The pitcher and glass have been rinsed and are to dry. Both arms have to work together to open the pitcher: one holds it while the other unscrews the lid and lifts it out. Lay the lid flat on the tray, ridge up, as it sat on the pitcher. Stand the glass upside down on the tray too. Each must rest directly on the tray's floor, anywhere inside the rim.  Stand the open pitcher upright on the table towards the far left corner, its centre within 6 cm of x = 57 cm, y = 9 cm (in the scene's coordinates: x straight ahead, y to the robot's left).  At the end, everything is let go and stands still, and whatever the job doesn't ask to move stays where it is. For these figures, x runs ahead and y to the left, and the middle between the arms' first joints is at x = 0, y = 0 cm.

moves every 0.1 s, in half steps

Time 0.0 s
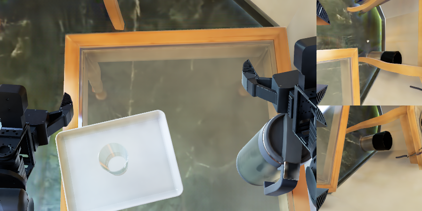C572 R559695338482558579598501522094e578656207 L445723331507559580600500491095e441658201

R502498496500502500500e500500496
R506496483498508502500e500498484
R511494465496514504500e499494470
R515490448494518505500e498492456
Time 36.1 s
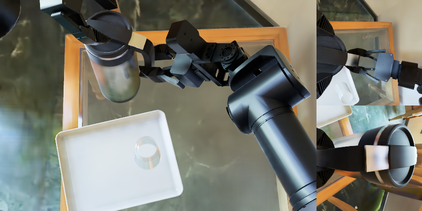C572 R499722345426562527534499594026e567650252 L484690350555583492485500401062e429621273

R498498500500502502475 L502520496500500500493
R498498500500502502475e527492513 L502520496
R500498500500500500475e532490515 L500520496
L500516496
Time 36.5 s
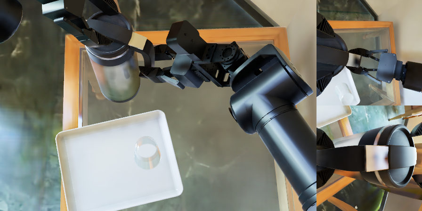C572 R499722344426562527534500594025e570649253 L484692350555583492485500401058e431622273

L500510498
L500506498
hold
hold
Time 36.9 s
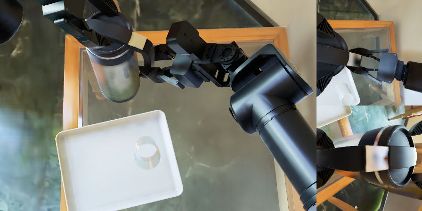C572 R498722345426562527535500594025e571649253 L484693350555583492485500401058e431622273

hold
L500502498500500500460
L500502498500500500460
L500500500500500500460
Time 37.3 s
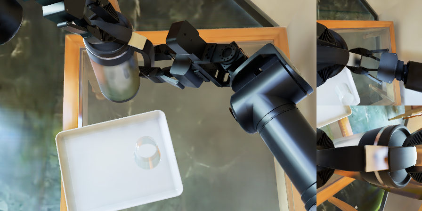C572 R498722344426562527534500594025e571649253 L484693350555583492485500401032e431622273

L500500500500500500469
L500500500500500500470
L500500500500500500470
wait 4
L500500502500484498490
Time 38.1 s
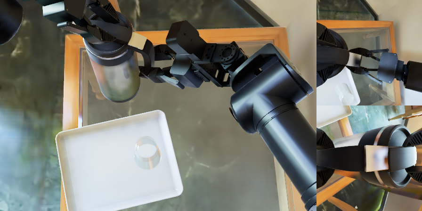C572 R498722344426562527534500594025e571649253 L484693350555583492485500401032e431622273

L500500502500468496490
L500500500500464496490
L502500498500466496490
L500502498500466496490
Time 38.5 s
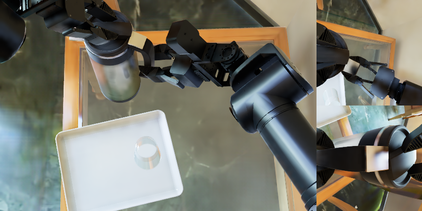C572 R499722345426562527535500594025e571649253 L484693351557582508513501401032e423628265

L500502500500466496490
L500500498500466496490
L500500498502464496490
L500502498502464496490
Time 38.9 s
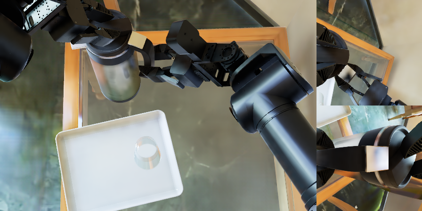C572 R498722345426562527535500594025e571649253 L484693352555580524539501408032e421634259

L500502498500466496490
L500502498500464496490
L500502498502464496490
L500502498502466496490
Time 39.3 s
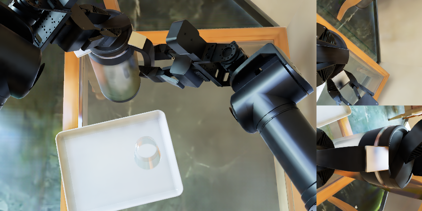C572 R498722345426562527535500594025e571649253 L483693353548579539561501421031e424640253

L500502498502464496490
L500502498502464496490
L500500498501464494490
L500502498502464496490
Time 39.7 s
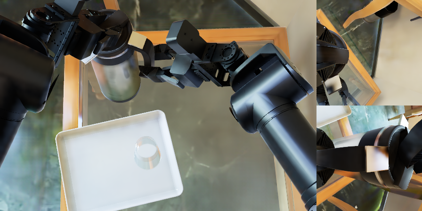C572 R499722345426562527535500594025e571649253 L483693353538577552580501440031e433647247

L500502498502464496490
L500502498502466496490
L498502498502466496490
L500494496500480496490
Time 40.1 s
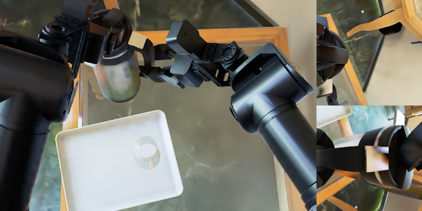C572 R499722345426562527534500594025e571649253 L482693353525575561592501461031e445652243

L502486496500494498490
L502470498
L502458500e482488520
L502446502e481484528
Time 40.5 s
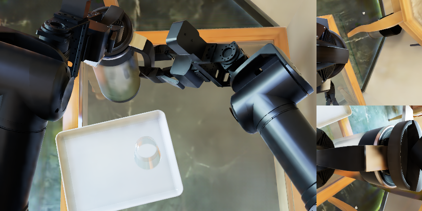C572 R499722344426562527534500594025e571649253 L482688352524576560593500462031e445652244

L498438504
L499454508
L501478508
L502492502
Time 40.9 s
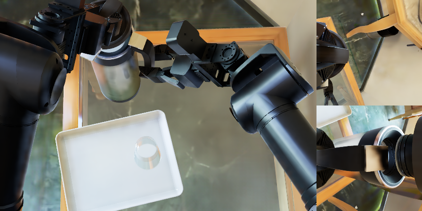C572 R499722344426562527534500594025e571649253 L482682352524576561592501462031e444650247

L502492504
L502492504
L500492504
L500494502
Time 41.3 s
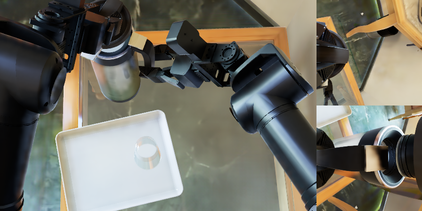C572 R499722344426562527534500594025e571649253 L482681353525575561592500462031e444650247

L500496502
hold
hold
L497500490500498500490
L494500479500496500490
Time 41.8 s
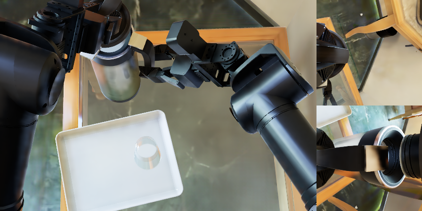C572 R499722344426562527534500594025e571649253 L482680352524575562593501463031e444651245

L489504451500490498490
L483504433502486498490
L483508415502486498490
L476508406502482500490
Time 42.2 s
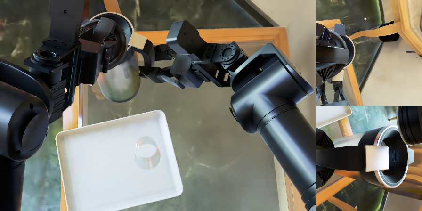C572 R499722344426562527534500594025e571649253 L479680338519573566596501472031e444656232

L473518408502484500490
L479528412500486498490
L480556420498490500490
L485576429496494500490e445494409
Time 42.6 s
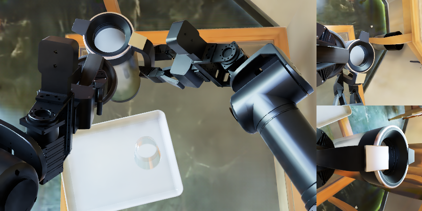C572 R499722344426562527534500594025e571649253 L474686323513572568598500481031e441658213

L485600431492498503490e428484423
L484614437490500503490
L487620435488502501490
L487618435488502501490
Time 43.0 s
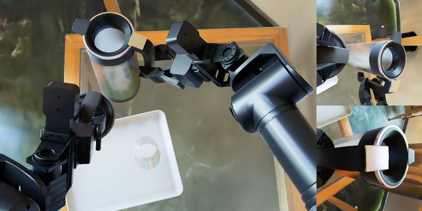C572 R499722344426562527535500594025e571649253 L471707312512575565598500482031e430655200

L486616437490500503490
L488616437490500503490
L492614441490502501490
L491610449492502501490
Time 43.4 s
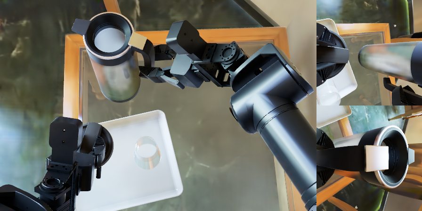C572 R499722344426562527535500594025e571649253 L469728302512578562598500482031e428653194

L492600463494500503490
L495594472
L500582484
L499574492
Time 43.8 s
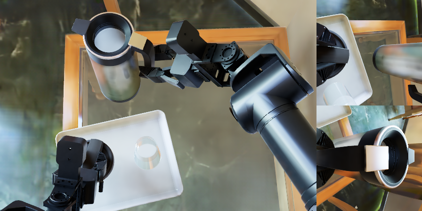C572 R499722344426562527535500594025e571649253 L468746298511579561598500482031e430654194

L502562496
L502552496
L500536496
L500526496
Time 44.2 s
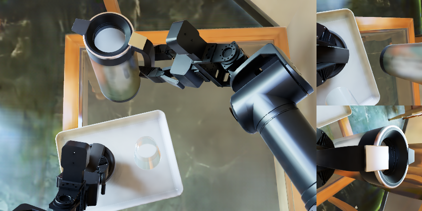C572 R499722344426562527535500594025e571649253 L468755298511579560598500483031e433656198

L502516498e493500513
L504512498e489500513
L500508498
L500504496
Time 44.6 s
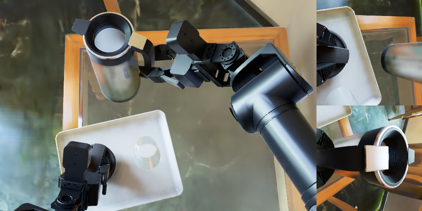C572 R499722344426562527535500594025e571649253 L468756298511579560598500482031e432656200

L500502496
L500502496
L500502496
L502502496
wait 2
R500500500500500500540 L500502498500500500527
R500500500500500500540 L500502498500500500527
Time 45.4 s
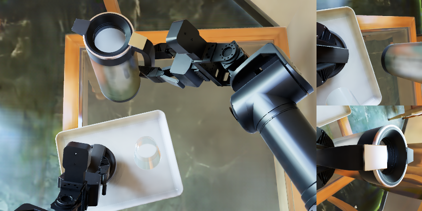C572 R498722345426562528535499594028e571649253 L468757298511579560598500482032e432656200

R500502498498500500536 L500502498498500500524
R501510492498500500518 L500502498498500500510
R501508494498500500506
R502506496
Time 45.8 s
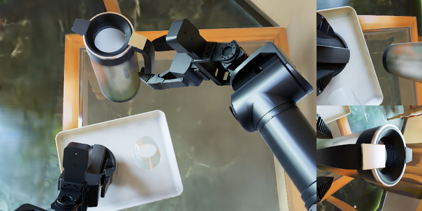C572 R498721345426561528535499594064e571649254 L468757298511579560598500482056e432656200

R502504496
R500502496
hold
hold
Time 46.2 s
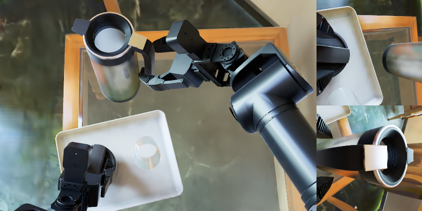C572 R498722345426561527535500594065e571649253 L468757298511579560598500482056e432655199

hold
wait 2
L497460494500500500514
L497418488500500500514
L496402480502502500522
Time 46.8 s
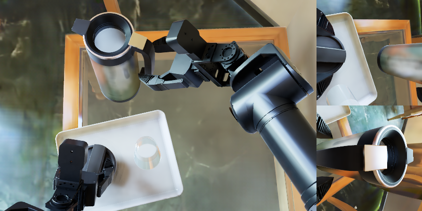C572 R498722345426561527535500594065e571649253 L467746297510579560598500482069e428653195

L499404472502502500516
L497406466500500500523
L496404464500500498517
L496444478500502500511
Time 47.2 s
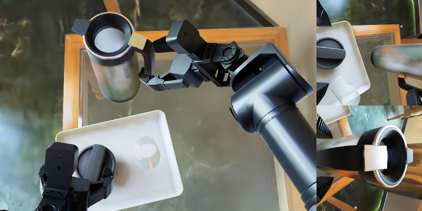C572 R498722345426561527535500594065e571649253 L467728291511579560598500482093e422648187

L497484492
L499502494
L500502496
L500502496
L500504496
L500502496
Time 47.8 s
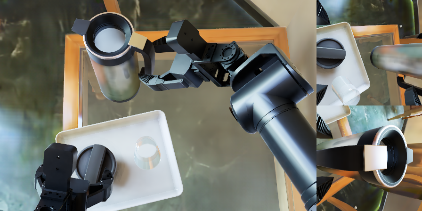C572 R498722345426561527535500594065e571649253 L467727291511579560598500481095e421648186

hold
hold
R504494496e501504494
R513478489500498502500e506512475
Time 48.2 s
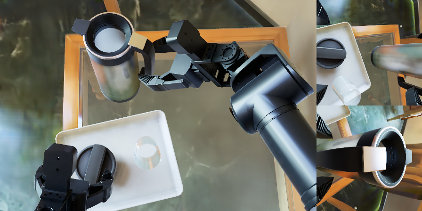C572 R499720344425561527534500594065e571650252 L467727290511579560598500481095e421648186

R532460483e512520455
R555450482e515522444
R567452485e515520444
R558470492502504498500e510512461
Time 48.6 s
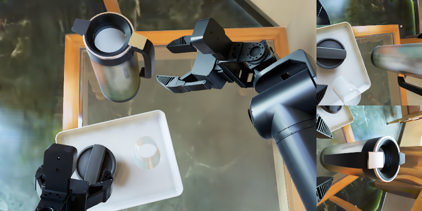C572 R509712340425561526534500594065e574654242 L467727290511579560598500481095e421648186

R528488499e504506483
R504496500
hold
hold
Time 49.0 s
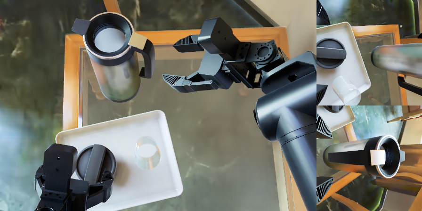C572 R511711340426561527535500594065e574654240 L467727290511579560598500481095e421648186

hold
hold
hold
hold
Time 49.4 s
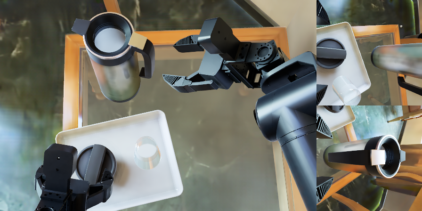C572 R511711340426561527535500594065e574654240 L467727290511579560598500481095e421648186

hold
hold
hold
hold
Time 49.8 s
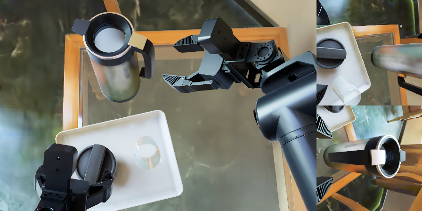C572 R511711340426561527535500594065e574654240 L467727290511579560598501481095e421648186

hold
hold
hold
hold
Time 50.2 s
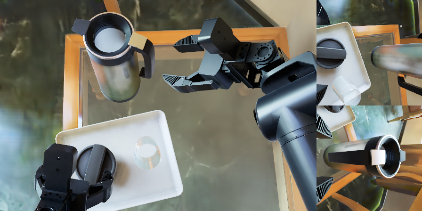C572 R511711340426561527535500594065e574654240 L467727290511579560598501481095e421648186

done
